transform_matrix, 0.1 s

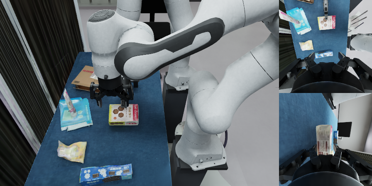R 320 13 50, 0 91 -42, 0 42 91, 60. L 330 240 309, 0 0 -100, -100 4 0, 85. Camera 236 740 847, 0 -72 -69, -100 0 0
right matrix: -1.000 0.001 0.000 0.320 0.000 0.418 0.909 0.013 0.001 0.909 -0.418 0.050; gripper: 0.060
left matrix: -0.037 -0.999 -0.001 0.330 -0.999 0.037 -0.001 0.240 0.001 0.001 -1.000 0.309; gripper: 0.085

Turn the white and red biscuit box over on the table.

right matrix: -1.000 0.003 0.000 0.319 0.001 0.413 0.911 -0.011 0.002 0.911 -0.413 0.054
